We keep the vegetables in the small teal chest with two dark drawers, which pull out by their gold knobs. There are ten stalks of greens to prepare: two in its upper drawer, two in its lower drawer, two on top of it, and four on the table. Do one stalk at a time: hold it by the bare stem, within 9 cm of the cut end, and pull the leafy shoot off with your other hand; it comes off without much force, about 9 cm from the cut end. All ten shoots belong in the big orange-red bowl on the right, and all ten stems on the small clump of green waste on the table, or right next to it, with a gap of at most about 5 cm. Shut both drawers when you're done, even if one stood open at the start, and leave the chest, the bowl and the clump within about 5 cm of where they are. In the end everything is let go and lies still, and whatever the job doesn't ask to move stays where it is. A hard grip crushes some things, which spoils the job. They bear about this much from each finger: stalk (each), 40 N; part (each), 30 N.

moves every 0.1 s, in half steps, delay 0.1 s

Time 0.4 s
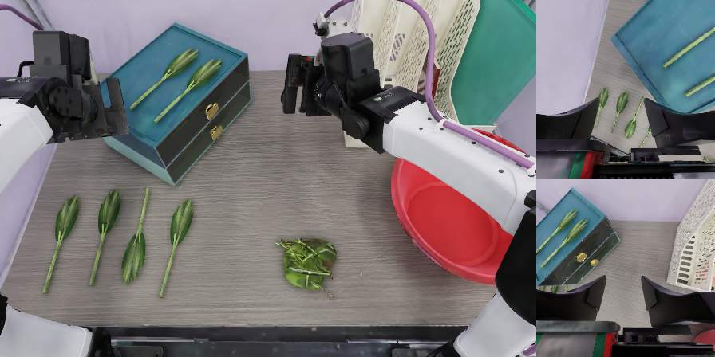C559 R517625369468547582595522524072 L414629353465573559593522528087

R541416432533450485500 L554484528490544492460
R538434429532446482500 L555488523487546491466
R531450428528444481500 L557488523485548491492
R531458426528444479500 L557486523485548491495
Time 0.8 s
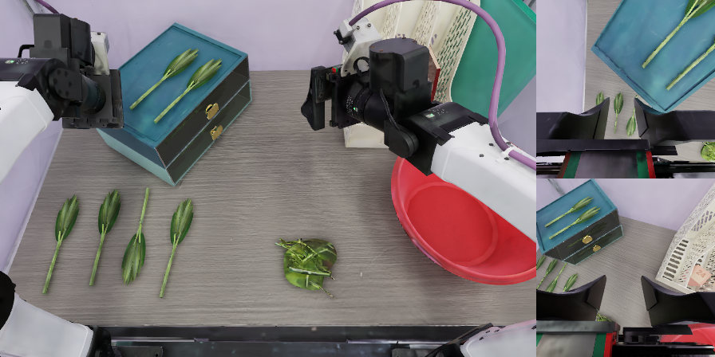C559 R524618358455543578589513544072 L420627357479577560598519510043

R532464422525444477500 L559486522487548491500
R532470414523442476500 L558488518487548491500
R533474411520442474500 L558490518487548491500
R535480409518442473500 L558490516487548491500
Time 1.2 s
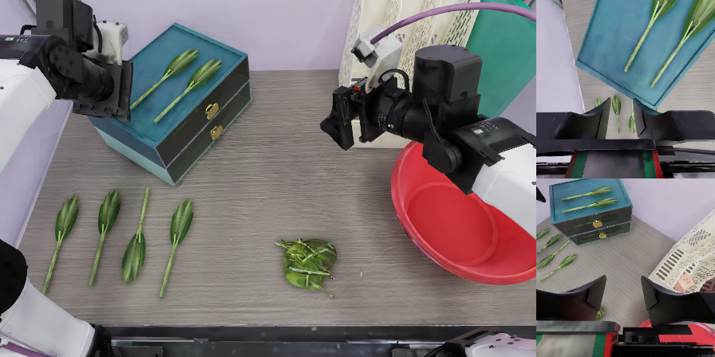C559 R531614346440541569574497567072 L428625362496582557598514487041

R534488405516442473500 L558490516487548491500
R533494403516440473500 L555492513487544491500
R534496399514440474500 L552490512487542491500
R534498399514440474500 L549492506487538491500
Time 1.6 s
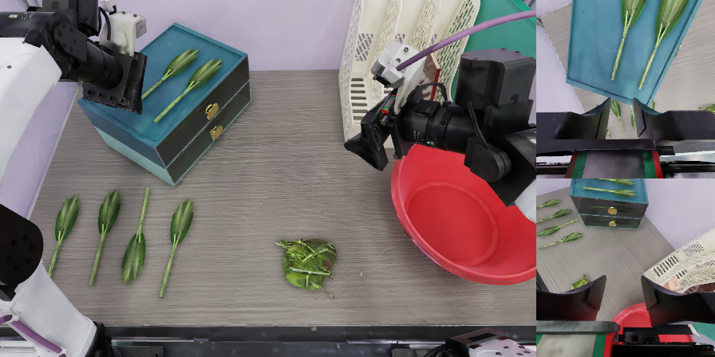C559 R537612336431544558558485580072 L433624365508584553595509470041

R529494402513442476500 L544494503488536493500
R517486421512452483500 L536496497490528494500
R512474433514458488500 L532496496492524494500
R510470440515462492500 L530496497495522495500
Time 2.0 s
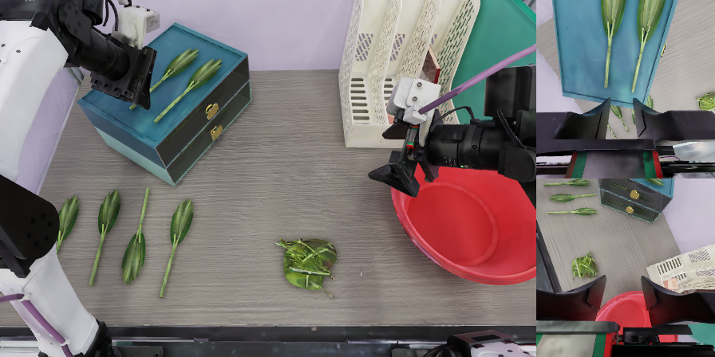C559 R543614325426552543537477590072 L437623367517586547590505458041

R511468446513466493500 L527494499495520495500
R508468451513470495500 L525496502497518495500
R501468463510476498500 L523496500497514497500
R500472467508480500500 L520498499497512497500
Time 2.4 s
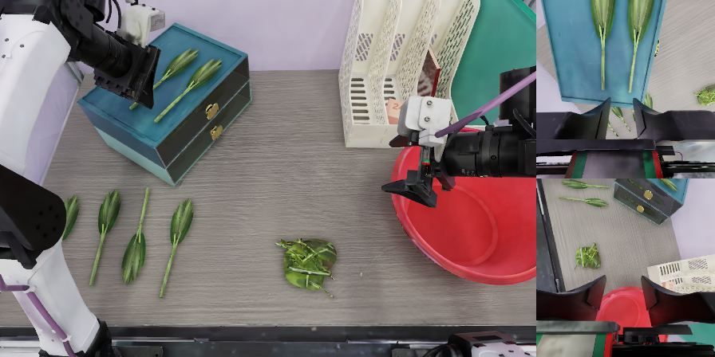C559 R546614319424555535522472593072 L439623367522587544587503452041

R500472469508482500500 L520496499497512497500
R503472470509484502500 L521494503499512494500
R503472470507484502500 L523496502499514494500
R503470470507484502500 L523496500497514495500
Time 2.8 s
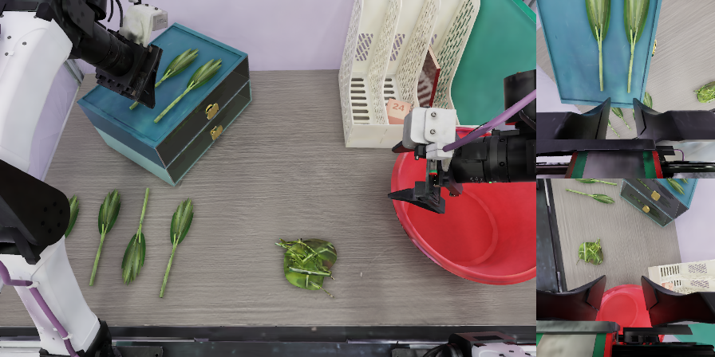C559 R547614316424557531517471594072 L440622367523587543586502449041

R499468473507484502500 L521498501497512497500
R495470479505488505500 L518498499499510496500
R494474485503490505500 L518498498499508496500
R493476489504494507500 L516498496499508496500
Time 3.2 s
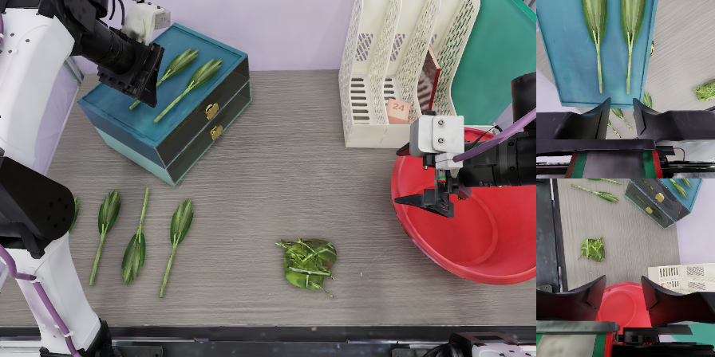C559 R548613314424558529512469594072 L441622368525588541585501447041

R494476491504494507500 L516498496499508496500
R492476494502496508500 L514498499500506498500
R494478493502496508500 L509498502
R495484495501498506500 L505498503
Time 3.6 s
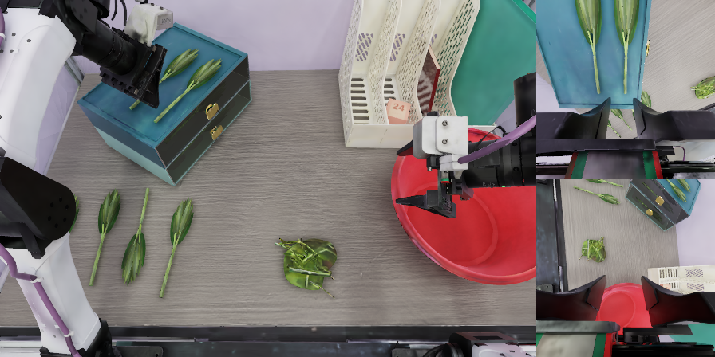C559 R547611313422556528510467594072 L443622367527588540583500445041

R497494497
hold
hold
hold
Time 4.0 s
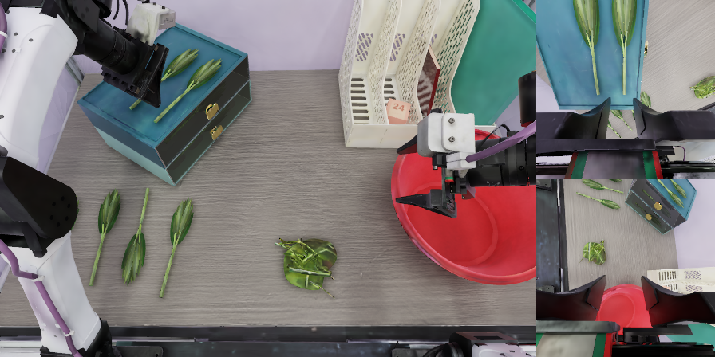C559 R547610312421555527510468594072 L443622367527588540583499444041

hold
L505516503
L510532506
L512544507
L515544509
L512528516508498498500
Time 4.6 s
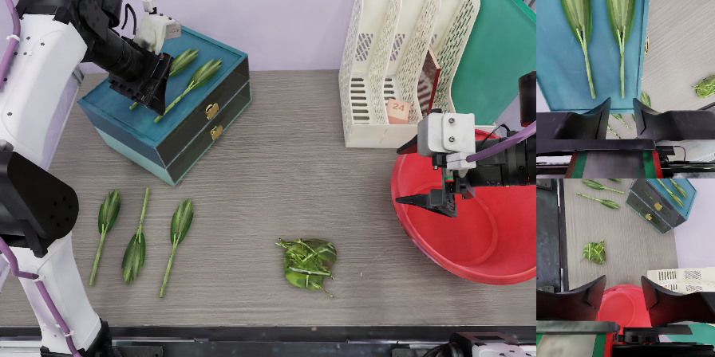C559 R547610312421555527510468594072 L444628367527589536582498443041

L506516517512496499500
L504502516512496499500
L503496512512496499500
L503488512512496499500
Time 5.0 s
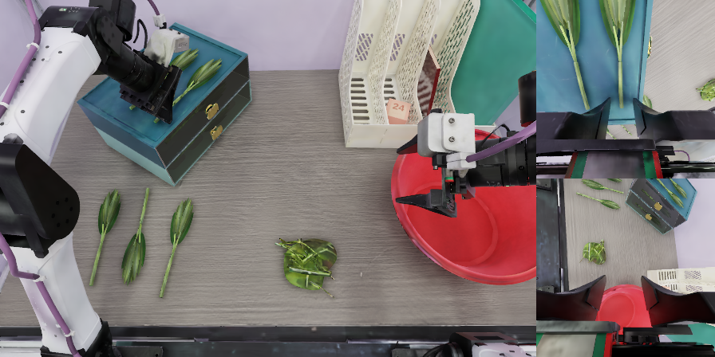C559 R547610312421555527510468594072 L445635368528589535582497443041

L504494507510496499500
L503500503508496498500
L502506501506496499500
L502508501506496499500
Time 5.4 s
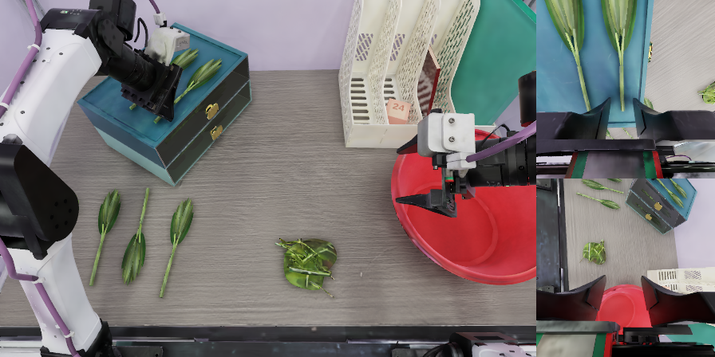C559 R547610312421555527510468594072 L446635370528588538582499443041

L502506501
L502506500
L501508498
L501508498
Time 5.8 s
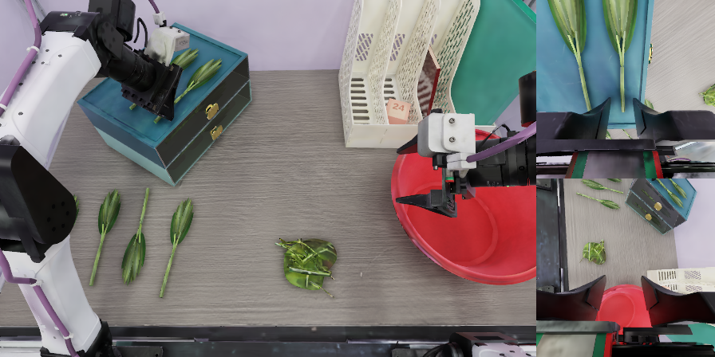C559 R547610312421555528510468594072 L446635370528587540582500443041

L501506496
L501506496
L501506496
L501506496
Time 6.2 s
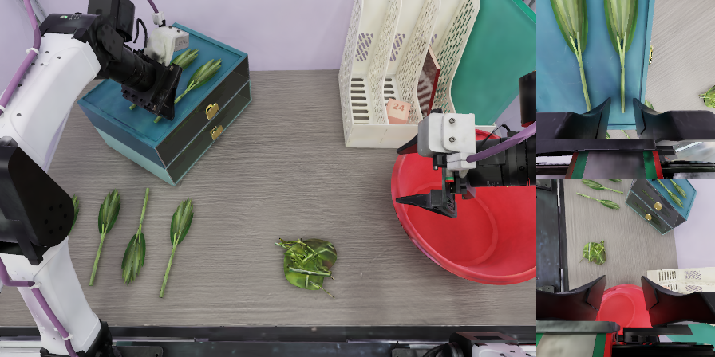C559 R547610312421555528510468594072 L446635371528587541583500444041

L500506494
L500506494
L499506494
L500506494
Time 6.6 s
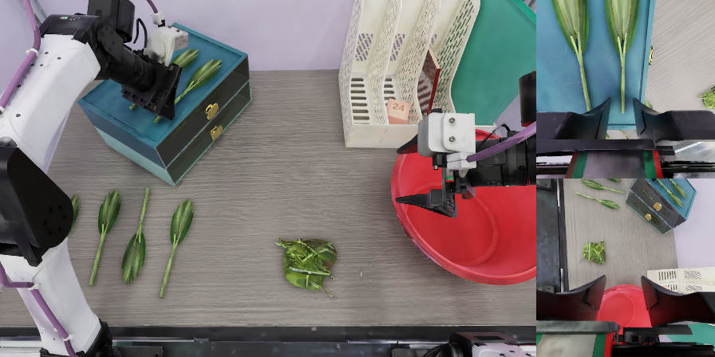C559 R547610312421555528511468594072 L446635371528586542583500444041

L500506494
L501506496496500501492
L499504496496500501492
L499504496496500501484
L495504497496500501484
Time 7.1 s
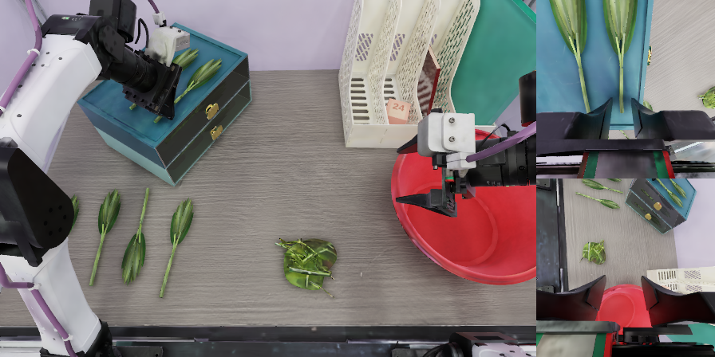C559 R547610313421555528511467594072 L447635370528586542583500444030

L495504497496500501484
L496502499499500502486
L494502500499500502489
L494502501499500502494
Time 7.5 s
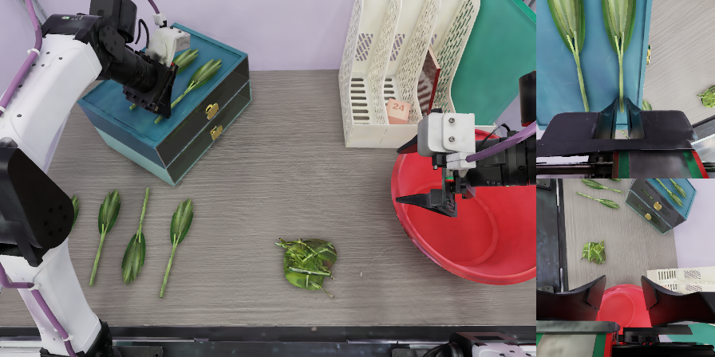C559 R547610313421555528511467594072 L447635370528587541583499444010

L492502502
L492502502
L492502502
R492500500 L493482498504504501506
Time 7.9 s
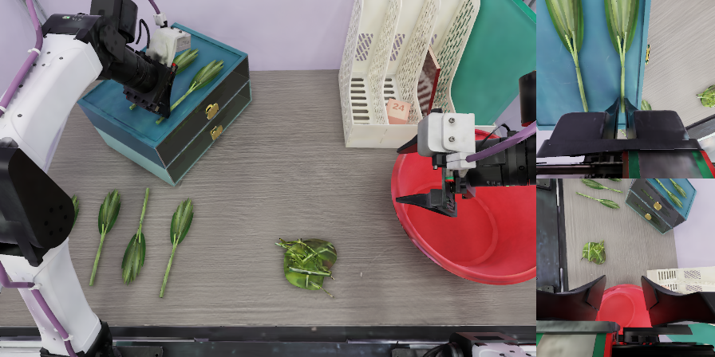C559 R547610313421555528511467594072 L447635370529587541583499444006

R482500501 L492462492508508500500
R472500503 L510446473517522502500
R464502503 L524430455526534504500
R464508505 L546426437532544504500
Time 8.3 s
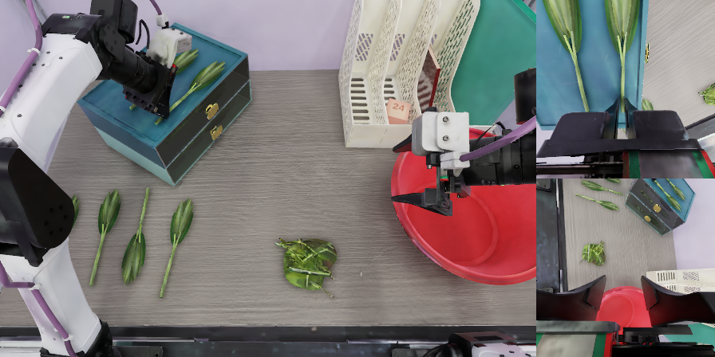C559 R544609313421554528510466594072 L447635367528588539580501440006

R465512509 L565422432538550503500
R476512510 L566424459539544498500
R478510512 L574432467538544497500
R481512513 L574440473538544495500
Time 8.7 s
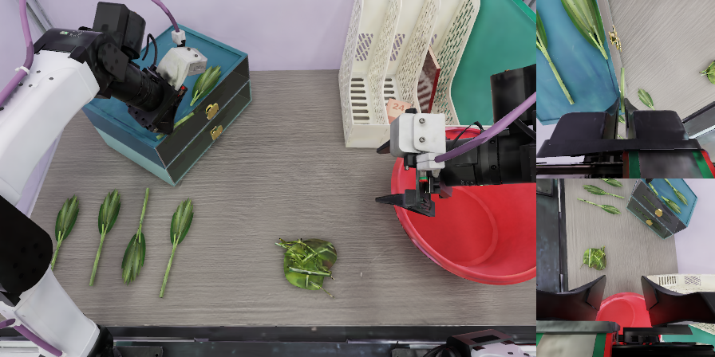C559 R539610313421555527510467594072 L454631355532587537565508425006

R482512509 L563450478534538496500
R482514509 L571446470536542495500
R480514511 L577440468540544494500
R482514511 L566442475537538493500
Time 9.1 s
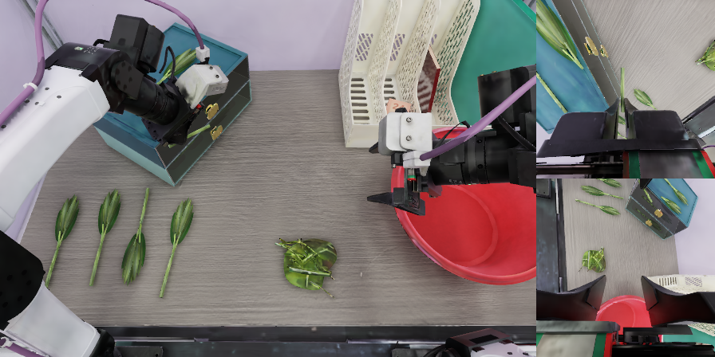C559 R536611314421555528510468594072 L460632349535587535552513415006

R482516511 L573442469537542493500
R484518512 L573444469537542493500
R486518510 L565450473533536492500
R486518512 L572448467531540492500
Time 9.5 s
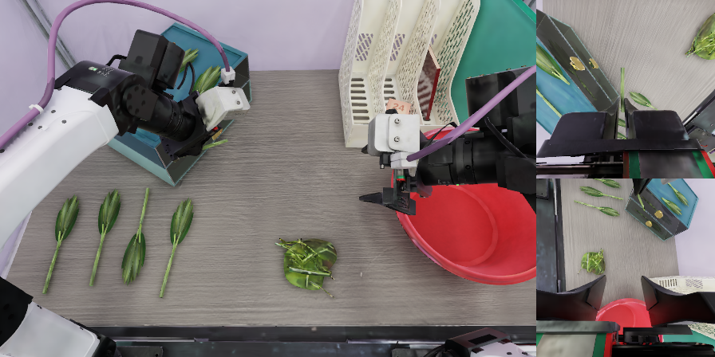C559 R534612315421555528511467594072 L470632339541586532531520407006

R484520512 L572448467531542492500
R488518511 L562450474529536493500
R486520512 L563452470525536492500
R489520513 L555452474525532492500
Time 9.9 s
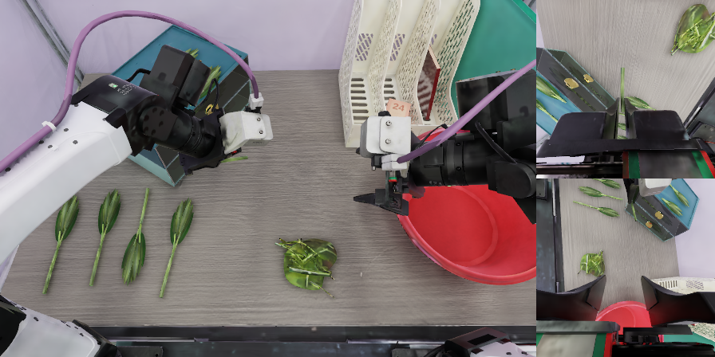C559 R532613315421554528511467594072 L478631334544585528515524404006

R488522511 L548454478520526491500
R488524511 L546454476518524491500
R488524511 L538456478516522492500
R490522511 L534456479516520490500
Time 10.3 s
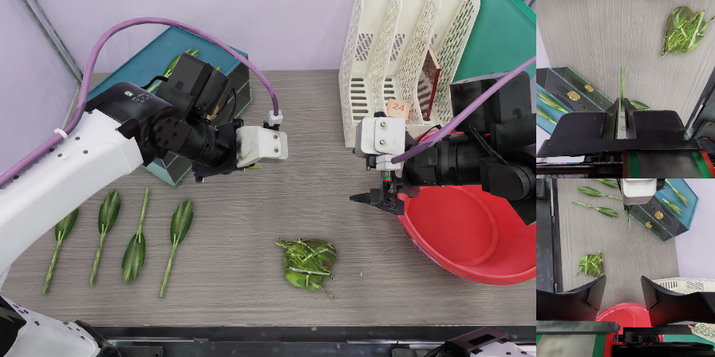C559 R531614316421554529511467594072 L484631329546586524501527404006

R490520511 L531454484516516490500
R492518510 L528454489516514488500
R492518508 L526454489516512488500
R492520508 L527454491516512488500
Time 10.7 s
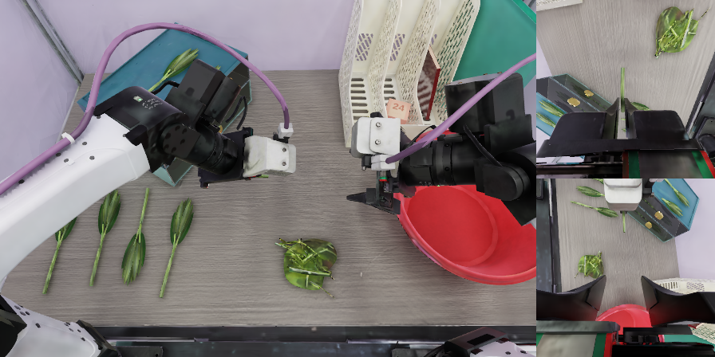C559 R530615317421554529511466594072 L487631326546586521494527404006

R492522508 L529452491514512488500
R492522508 L527452491514512488500
R493518506 L522452497513510486500
R493516506 L521452503515506486500
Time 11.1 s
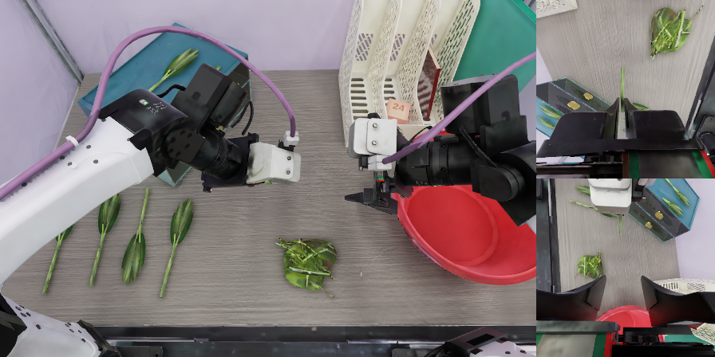C559 R530616317421554529511467594072 L488632324546587519490526404006

R495516505 L520450505515504484500
R495516505 L520450507515504484500
R497514505 L520450507515504484500
R499508502 L520450507515504484500
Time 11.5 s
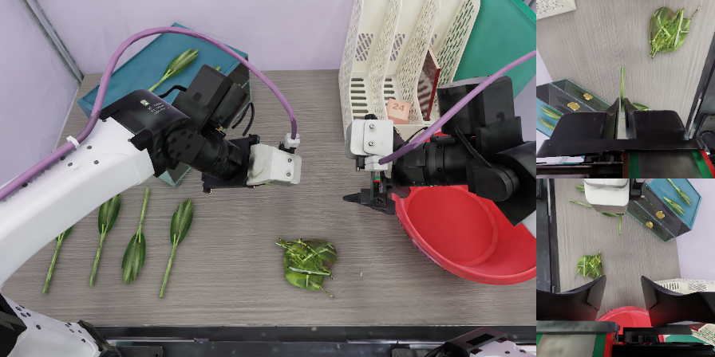C559 R529617317421555528511468594072 L488632324546587519489526404006

L518452508515504484500
L516458506513504484500
L514470507509502487500
L511488503502502493500
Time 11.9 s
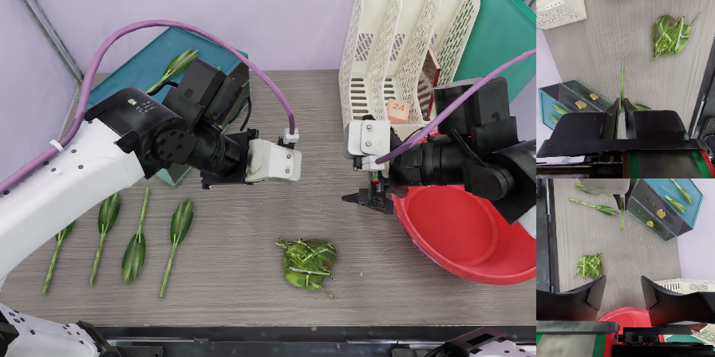C559 R529618318421555528511467594072 L489626324550583523489532406006

L507502502
L502508501
L500510500
L500510500
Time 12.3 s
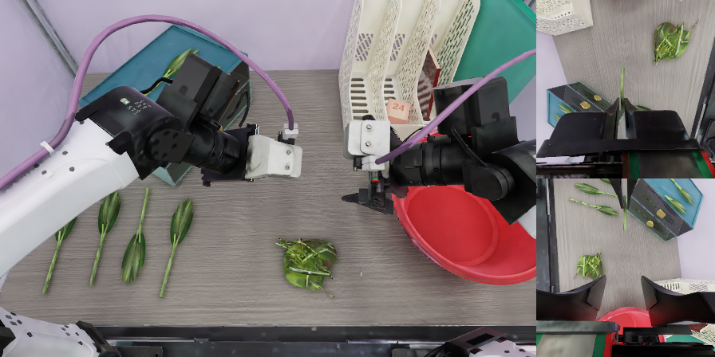C559 R529618318421555528511467594072 L491624325553582524490534407006

L500510500
L498510500
L499510502
L498508500
L498504500
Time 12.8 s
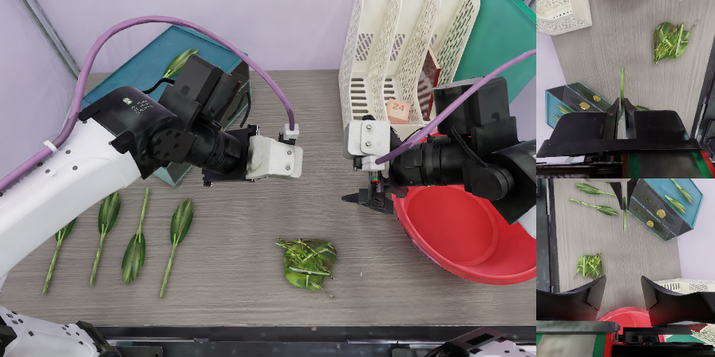C559 R529618318421555528511467594072 L491625325552582523489533406006

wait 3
R518492506501496506500 L516520488497504503500
R536482512501494514500 L531538478493510504500
R544478512502492518500 L549558467487518505500
R546474509501488520500 L560572460481522507500
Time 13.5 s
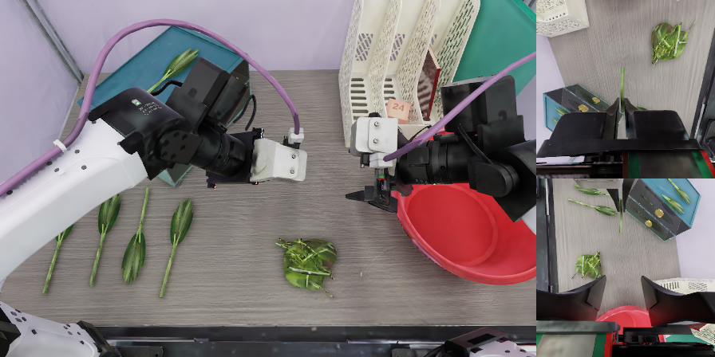C559 R532617319421553530513467594072 L493627324552583520486532406006

R530472503503484520500 L558576461479524507500
R523468502503482520500 L558574459479526507500
R521462503505482519500 L560566460479528505500
R519460501507484519500 L557552463482526502500
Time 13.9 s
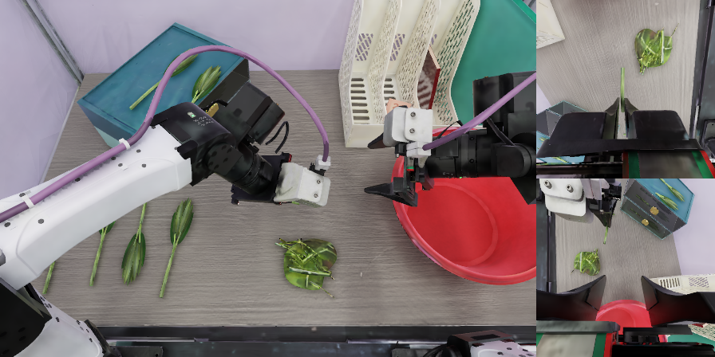C559 R539617321417548528514469594072 L502639318549587505474520405006

R518462499507486519500 L557550463482526501500
R518464498505486519500 L553554458480526503500
R512466499504488516500 L539540465484522502500
R504470499503490514500 L536544464484522504500
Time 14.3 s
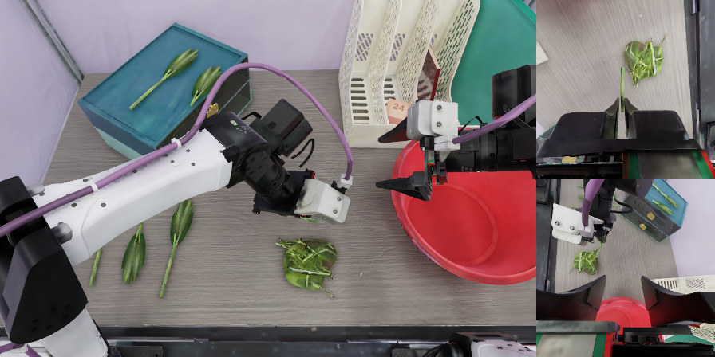C559 R543614322413543526512469594072 L511648314547588492463512408006

R496474493503492512500 L531546461483522504500
R496476493502494510500 L532550463481522505500
R499476496502494510500 L529556460479524505500
R499478496502496508500 L519556462483518506500
